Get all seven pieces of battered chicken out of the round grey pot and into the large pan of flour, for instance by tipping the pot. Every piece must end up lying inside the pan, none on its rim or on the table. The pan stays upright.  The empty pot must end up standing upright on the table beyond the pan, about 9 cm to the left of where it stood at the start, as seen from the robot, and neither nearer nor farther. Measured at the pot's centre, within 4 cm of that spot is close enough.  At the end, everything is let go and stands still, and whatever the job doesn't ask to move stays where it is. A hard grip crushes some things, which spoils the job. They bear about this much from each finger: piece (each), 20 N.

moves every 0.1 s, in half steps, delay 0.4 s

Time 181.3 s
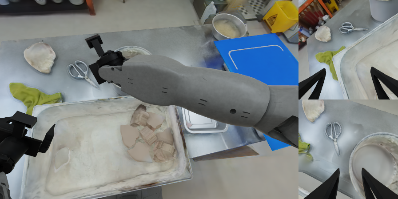C568 R465617330469580552584497554044e583564264 L417620279496562578588540473089e437632140

hold
hold
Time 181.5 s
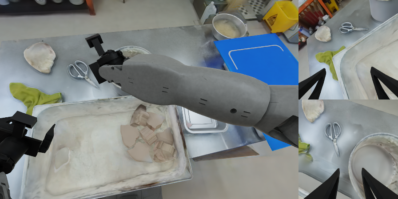C568 R465617330469580552584497554044e583564264 L417620279496562578588540473089e437632140

hold
hold
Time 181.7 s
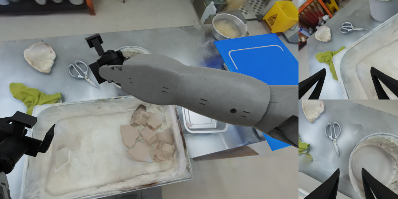C568 R465617330469580552584497554044e583564264 L417620279496562578588540473089e437632140

hold
hold
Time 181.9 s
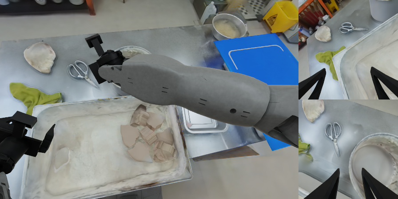C568 R465617330469580552584497554044e583564264 L417620279496562578588540473089e437632140

hold
hold
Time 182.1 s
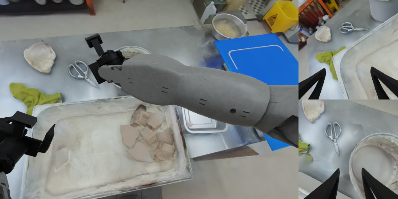C568 R465617330469580552584497554044e583564264 L417620279496562578588540473089e437632140

hold
hold
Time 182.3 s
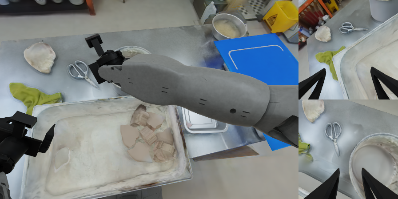C568 R465617330469580552584497554044e583564264 L417620279496562578588540473089e437632140

hold
hold
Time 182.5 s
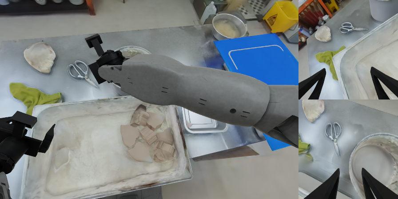C568 R465617330469580552584497554044e583564264 L417620279496562578588540473089e437632140

done
